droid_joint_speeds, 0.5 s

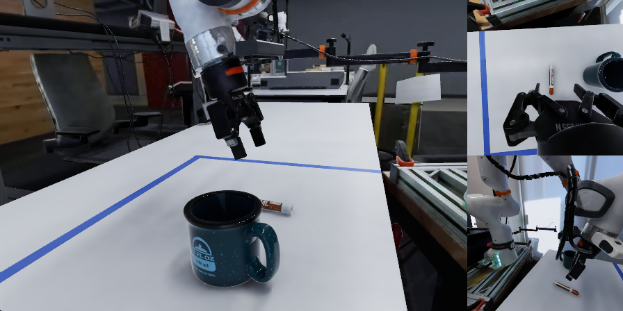R joints -31 12 15 -136 -1 127 7, 392 -104 113, -34 13 -93, 36 93 0, 88. Camera 367 440 273, 10 -95 -29, -99 -10 -4

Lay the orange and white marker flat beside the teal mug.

[0.00, 0.00, 0.00, 0.00, 0.00, 0.00, 0.00, 0.00]
